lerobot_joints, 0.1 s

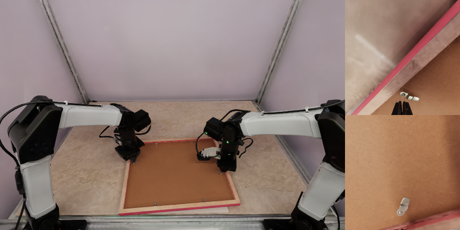R joints 44 98 63 -57 0 -30, 205 -201 48, -2 -2 -100, 96 -28 -2, 0. L joints -40 110 77 -59 0 -85, 258 179 41, -3 2 -100, 71 -71 -4, 0. Camera -174 3 649, 77 0 -64, 0 -100 -1
{"right_j1.pos": 44.1, "right_j2.pos": 97.7, "right_j3.pos": 63.2, "right_j4.pos": -56.9, "right_j5.pos": 0.0, "right_j6.pos": -29.7, "right_grip.pos": 0, "left_j1.pos": -40.3, "left_j2.pos": 110.1, "left_j3.pos": 77.0, "left_j4.pos": -59.0, "left_j5.pos": 0.1, "left_j6.pos": -85.3, "left_grip.pos": 0}

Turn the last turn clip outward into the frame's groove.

{"right_j1.pos": 44.1, "right_j2.pos": 99.6, "right_j3.pos": 62.6, "right_j4.pos": -53.8, "right_j5.pos": -0.3, "right_j6.pos": -29.7, "right_grip.pos": 0, "left_j1.pos": -40.4, "left_j2.pos": 110.9, "left_j3.pos": 76.5, "left_j4.pos": -56.6, "left_j5.pos": 0.2, "left_j6.pos": -85.3, "left_grip.pos": 0}
